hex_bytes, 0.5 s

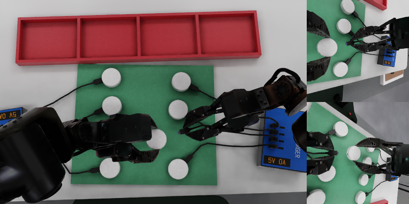R 93 791 106, -71 67 -22, -29 0 96, 12. L 11 789 82, 62 78 6, 9 0 -100, 48. Camera 842, 1 98 21, 100 -1 0

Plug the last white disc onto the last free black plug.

800800800800800800FFF88A7ED88172B802907A46
